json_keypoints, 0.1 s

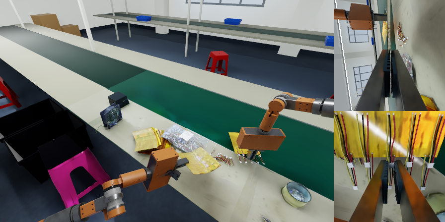R 514 -385 67, 0 0 -100, -6 -100 0, 7. L 434 -67 136, 48 -82 -31, -16 26 -95, 1. Base. Camera 57 0 686, 79 0 -61, 0 -100 -1
{"right": {"points": [513.5, -385.3, 186.7, 514.5, -372.0, 66.7, 512.8, -398.9, 66.7]}, "left": {"points": [376.0, 31.8, 173.4, 432.0, -63.9, 126.3, 435.5, -69.4, 146.4]}, "base": [0.0, 0.0, 0.000]}

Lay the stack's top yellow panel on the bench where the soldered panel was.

{"right": {"points": [560.3, -404.5, 184.9, 562.8, -394.9, 64.9, 558.0, -414.3, 64.9]}, "left": {"points": [375.0, 3.3, 159.9, 403.7, -103.4, 112.1, 405.6, -109.6, 131.1]}}
